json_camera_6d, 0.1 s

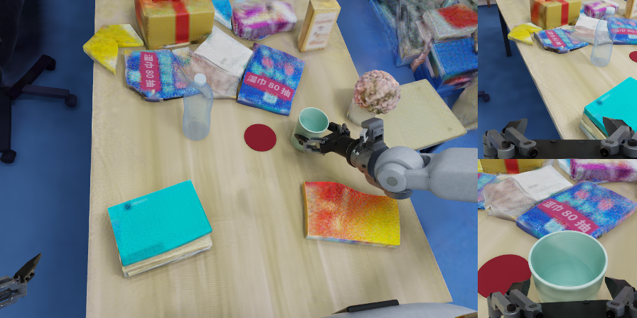R 188 -79 1023, -48 -36 80, 86 -37 36, 89. L -348 137 582, 13 -36 92, 97 25 -4, 90. Camera 872, 14 -50 -85
{"right": {"position": [0.188, -0.079, 1.023], "rotation": [-0.166, -0.859, -0.485, 0.859, -0.367, 0.356], "gripper": 0.089}, "left": {"position": [-0.348, 0.137, 0.582], "rotation": [0.211, -0.898, -0.385, 0.969, 0.245, -0.040], "gripper": 0.090}}

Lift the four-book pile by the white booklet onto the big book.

{"right": {"position": [0.191, -0.077, 1.015], "rotation": [-0.167, -0.859, -0.485, 0.858, -0.369, 0.357], "gripper": 0.090}, "left": {"position": [-0.348, 0.137, 0.582], "rotation": [0.211, -0.898, -0.385, 0.969, 0.245, -0.040], "gripper": 0.090}}
